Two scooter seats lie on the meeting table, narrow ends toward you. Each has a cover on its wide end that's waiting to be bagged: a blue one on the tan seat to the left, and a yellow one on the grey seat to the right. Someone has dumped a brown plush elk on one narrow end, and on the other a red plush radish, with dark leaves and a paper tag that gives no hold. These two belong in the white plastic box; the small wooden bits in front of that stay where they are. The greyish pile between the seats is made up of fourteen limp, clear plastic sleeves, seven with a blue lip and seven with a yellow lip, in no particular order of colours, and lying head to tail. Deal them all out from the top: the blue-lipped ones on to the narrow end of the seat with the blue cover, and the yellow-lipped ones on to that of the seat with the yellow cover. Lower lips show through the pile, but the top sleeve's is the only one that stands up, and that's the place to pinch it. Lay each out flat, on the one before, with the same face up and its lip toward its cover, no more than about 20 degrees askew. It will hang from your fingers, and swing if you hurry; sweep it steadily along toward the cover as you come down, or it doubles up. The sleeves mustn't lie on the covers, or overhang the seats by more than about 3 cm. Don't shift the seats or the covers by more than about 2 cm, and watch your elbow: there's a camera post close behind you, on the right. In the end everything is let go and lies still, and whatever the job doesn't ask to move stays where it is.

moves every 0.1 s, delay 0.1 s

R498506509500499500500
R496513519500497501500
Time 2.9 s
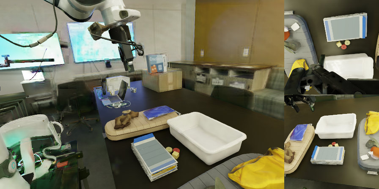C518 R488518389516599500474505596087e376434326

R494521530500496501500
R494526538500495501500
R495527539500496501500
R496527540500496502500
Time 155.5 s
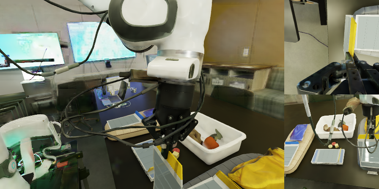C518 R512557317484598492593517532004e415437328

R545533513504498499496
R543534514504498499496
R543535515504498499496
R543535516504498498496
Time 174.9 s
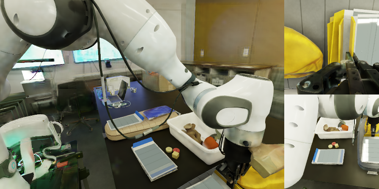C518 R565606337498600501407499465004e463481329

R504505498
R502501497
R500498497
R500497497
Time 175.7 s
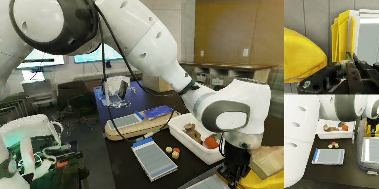C518 R567608337500600500406500466004e464483331

R498499498
R498499498
R498499499
R498499499
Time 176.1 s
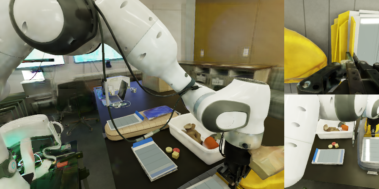C518 R567608337500600499406500465004e464483331

R498498499500500500520
R498498499500500500520
R498486500501500501519
R497475501501500501509
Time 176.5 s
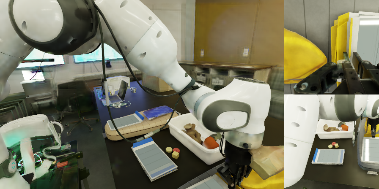C518 R568608336500600499406500465018e464483331

R490464508501505501522
R482458515501511502522
R469468526501514503521
R460480535501516503512
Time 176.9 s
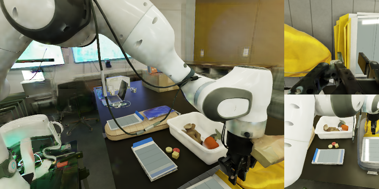C518 R569599337503600499404502471038e461478331

R455494540501516504500
R454502541501516503500
R457506539501517501500
R459507538501517501500
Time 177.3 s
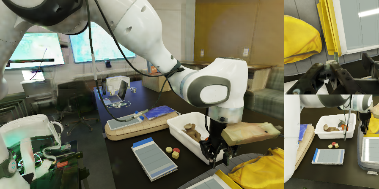C518 R559596349500600498401500486046e457470336

R460506537502518500500
R461505537502518500500
R462504537502518500500
R462503537502518500500
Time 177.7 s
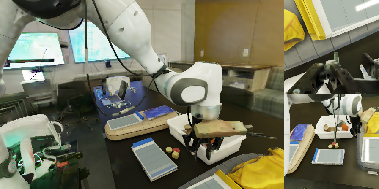C518 R549598360500600498400500502046e453466341

R462503537502518500500
R463504537502518500500
R463504537502518500500
R463504537502518500500
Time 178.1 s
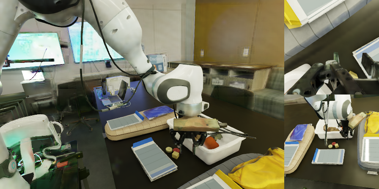C518 R539600371500600498402500519046e449463346

R464504537502518500500
R464504537502518500500
R464504536502518500500
R464504536502518500500
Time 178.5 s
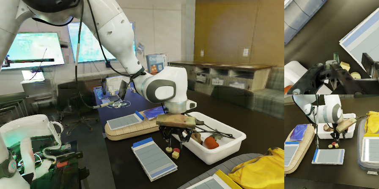C518 R530602383500600498406501535046e445461352

R465504536502518500500
R465504536502518500500
R465504536501518500500
R465504535501518501500
